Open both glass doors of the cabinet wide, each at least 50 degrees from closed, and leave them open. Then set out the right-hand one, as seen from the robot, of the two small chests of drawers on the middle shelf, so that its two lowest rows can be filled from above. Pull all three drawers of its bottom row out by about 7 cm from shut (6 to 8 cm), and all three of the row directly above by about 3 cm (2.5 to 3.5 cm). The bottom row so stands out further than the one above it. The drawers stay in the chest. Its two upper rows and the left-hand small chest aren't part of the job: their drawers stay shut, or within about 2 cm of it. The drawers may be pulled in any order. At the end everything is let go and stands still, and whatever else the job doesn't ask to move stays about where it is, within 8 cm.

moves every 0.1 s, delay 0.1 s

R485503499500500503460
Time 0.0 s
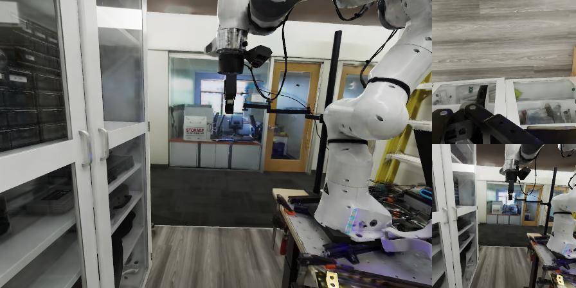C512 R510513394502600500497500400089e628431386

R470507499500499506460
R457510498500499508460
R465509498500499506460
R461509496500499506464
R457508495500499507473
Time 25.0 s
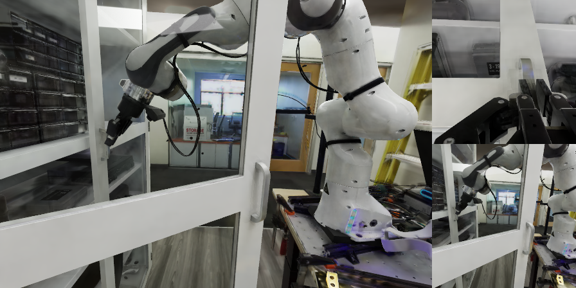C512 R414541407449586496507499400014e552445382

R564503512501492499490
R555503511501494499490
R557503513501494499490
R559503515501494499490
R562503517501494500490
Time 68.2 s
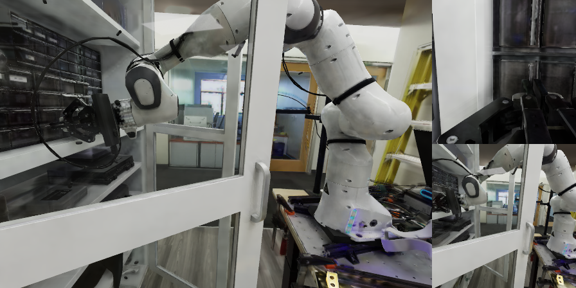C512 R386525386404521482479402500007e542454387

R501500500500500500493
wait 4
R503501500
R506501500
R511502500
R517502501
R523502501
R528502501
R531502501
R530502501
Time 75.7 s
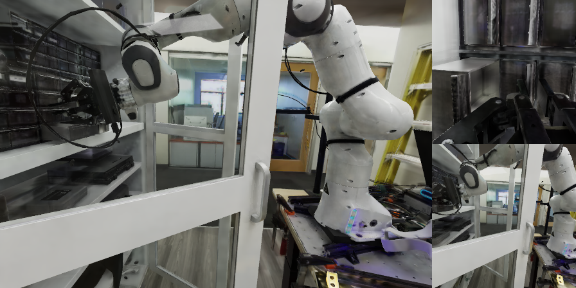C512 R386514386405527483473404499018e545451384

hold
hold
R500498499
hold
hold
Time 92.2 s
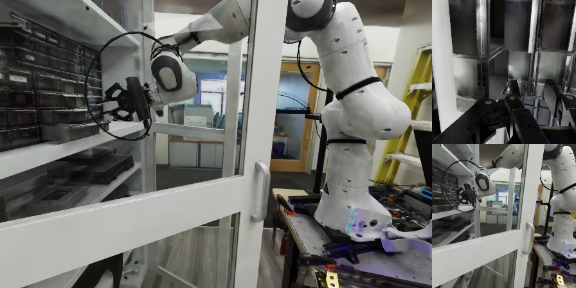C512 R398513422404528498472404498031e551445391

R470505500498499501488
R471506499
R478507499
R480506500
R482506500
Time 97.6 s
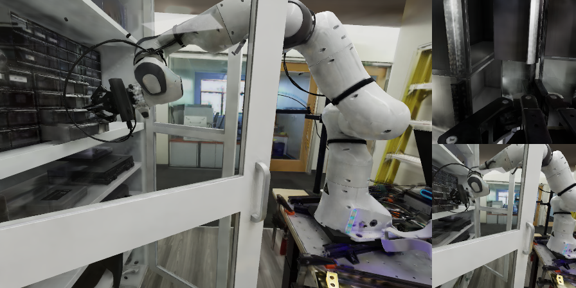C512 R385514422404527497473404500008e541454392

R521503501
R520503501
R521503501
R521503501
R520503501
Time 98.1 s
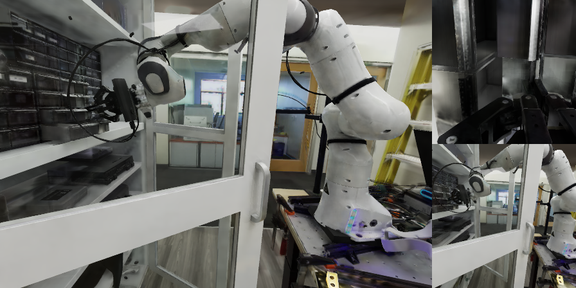C512 R387514422404527496473404500008e543452392

R517503501
R515503501
R513503501
R512503501
R512503501
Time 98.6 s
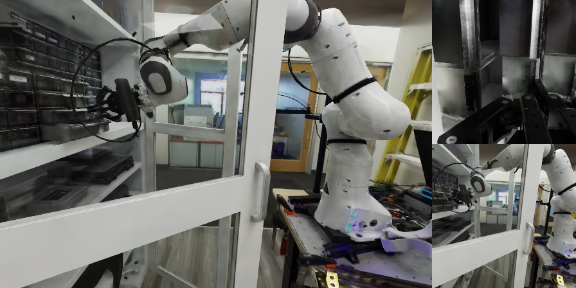C512 R389514422404527496473404500008e545451392

R511503501
R509503501
R505502501
R502502500
R500502500
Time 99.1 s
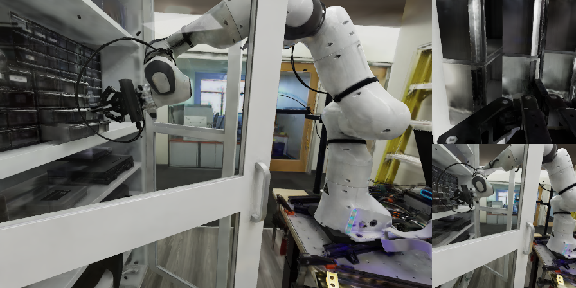C512 R392514422404527496473404500008e547449392

R499502500
R498502500
R498502500
R498502500501500500525
R498502500501500500525
R498502500501500500524
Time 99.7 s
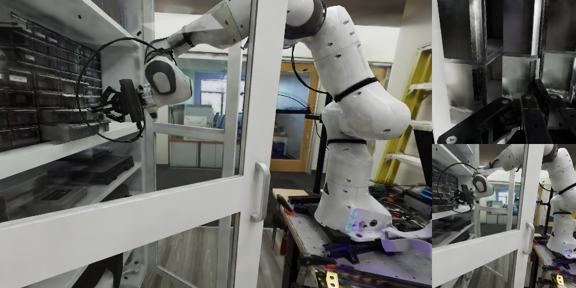C512 R392514422404527496473404499012e547449391

R498501501500500500515
R497500501499501500506
R497500501
R497500501
R497500501
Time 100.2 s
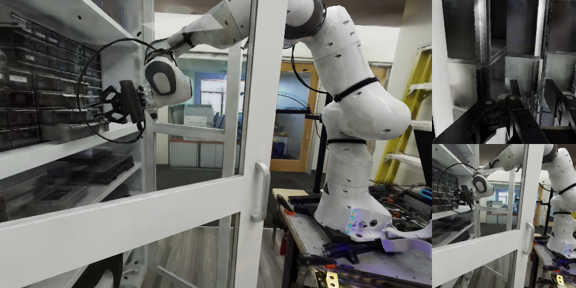C512 R393515422404527496473404499032e547449391

R497499501
R497499501
R498499501
hold
R507500501
R515499501
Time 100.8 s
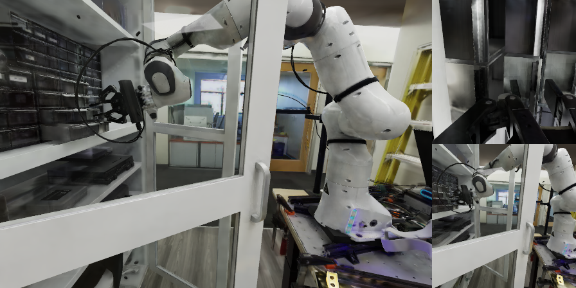C512 R392515423404527497473404499032e547449391

R526498501
R537497500
R548490494
R556482488500497502500
R551481485500496503500
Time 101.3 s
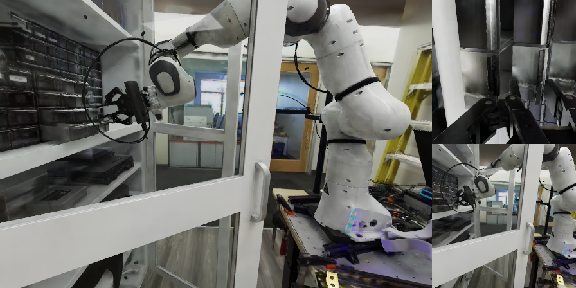C512 R398516424404529499471404501032e550446391

R552477481500495504540
R553475478500494504540
R553475477500494504540
R555473475500494504540
R556473474500494504536
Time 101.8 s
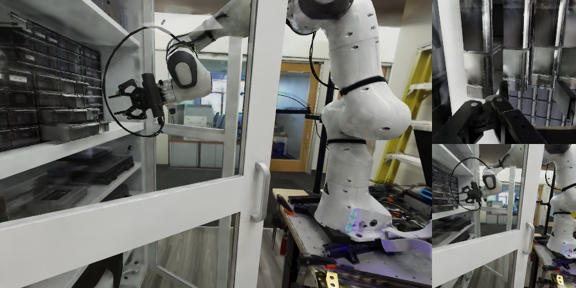C512 R411509421404527497473404501057e564437391

R555474473500495504527
R555474472500495504518
R555475472501496504509
R552477474501497504500
R543482479501497503500
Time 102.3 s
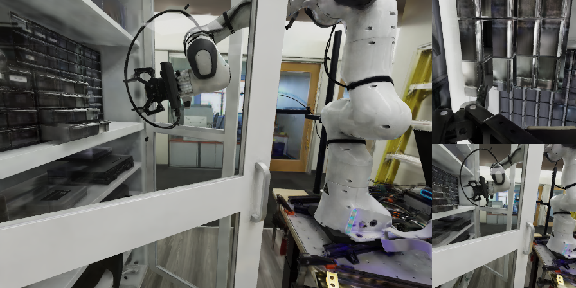C512 R426501414403524494475403501089e579430391

R539485481501497503500
R535487483502497502500
R532489484502498502500
R529490484502498502500
R526491485
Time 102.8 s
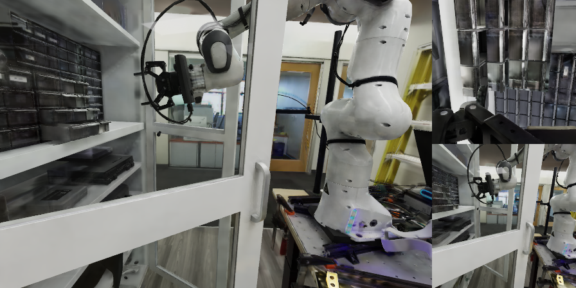C512 R435496410403522493478403501089e590428391

R523492487
R522493488
R521493489
R520493489
R519494489
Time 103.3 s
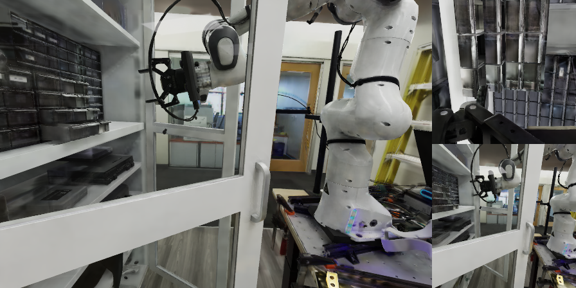C512 R439494408403522493478402501089e595427391

R516495490
R514496491
R512497492
R511498493
R511498493
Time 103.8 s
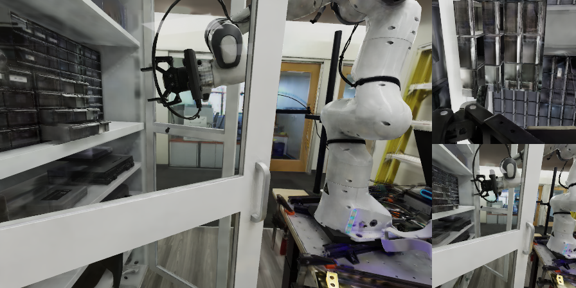C512 R441493407403522493478402502089e598427391

R511498493
R510498494
R507497496
R504498499
hold
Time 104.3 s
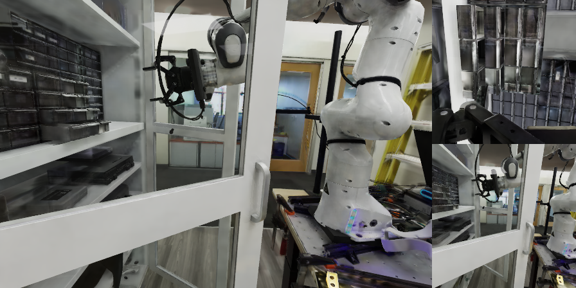C512 R443493405403521492479402499089e600427391

R499500502
R498501502
R497501502
R497501502
R497501502
R497501501
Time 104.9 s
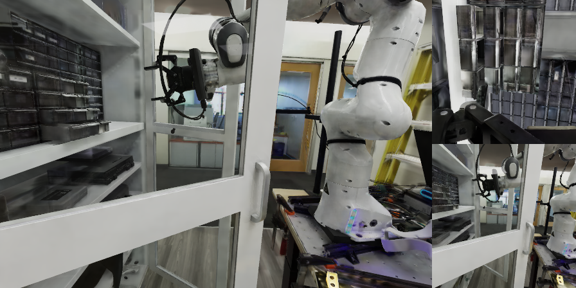C512 R444492405403521492479402499089e601427391

R497501501
R497501500
R497501500
R497501500
R498500500
hold
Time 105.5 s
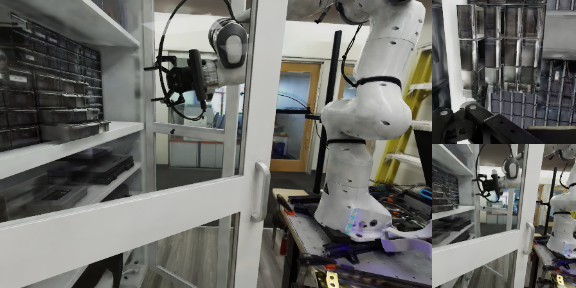C512 R444493406403521492479402499089e601427391

R499498501
R499498501
hold
hold
hold
hold
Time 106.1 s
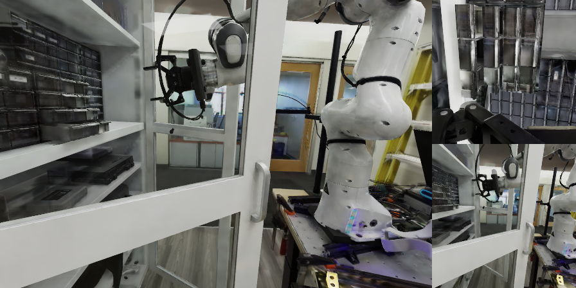C512 R443492406403521492479402499089e601427391

hold
hold
hold
hold
hold
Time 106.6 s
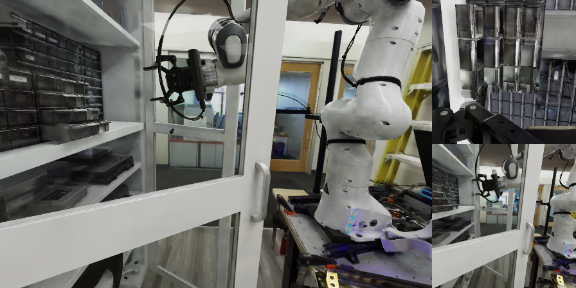C512 R443492406403521492479402499089e601427391

hold
hold
hold
hold
hold
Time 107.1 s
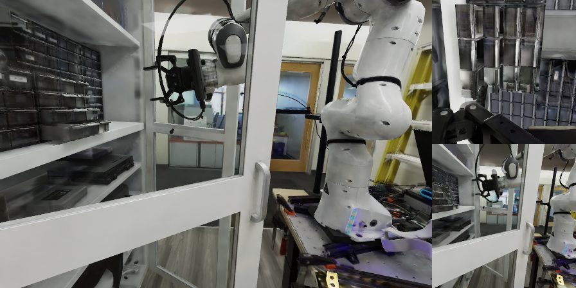C512 R443492406403521492479402499089e601427391

done
